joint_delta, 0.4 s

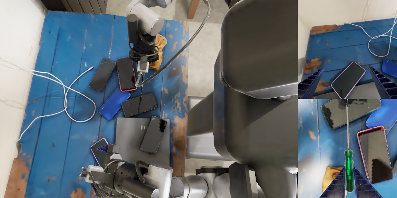R joints -41 -70 47 -117 -77 71 -130, 304 -206 83, 0 29 -96, 100 2 0, 18. L joints -8 8 7 -137 14 83 92, 441 220 199, 81 -12 -58, -14 -99 0, 103. Camera 257 132 917, 1 -22 -97, -100 -8 1

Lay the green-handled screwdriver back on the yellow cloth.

R560435483550450447369482
